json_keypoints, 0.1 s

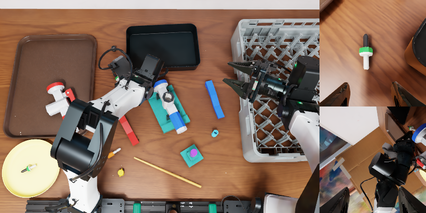R 369 -151 226, 46 87 -19, -58 13 -81, 48. L 420 163 50, 49 39 -78, 64 -77 2, 40. Camera 29 38 898, 34 1 -94, 1 -100 0
{"right": {"points": [314.1, -255.3, 249.6, 389.0, -155.7, 253.6, 349.9, -147.1, 199.0]}, "left": {"points": [360.9, 115.8, 143.2, 438.9, 139.8, 50.3, 400.4, 185.9, 49.3]}}

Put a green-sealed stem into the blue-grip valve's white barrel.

{"right": {"points": [314.2, -255.3, 249.6, 389.1, -155.7, 253.6, 349.8, -147.1, 198.9]}, "left": {"points": [360.3, 119.1, 140.7, 437.2, 145.6, 47.4, 398.2, 191.6, 47.9]}}
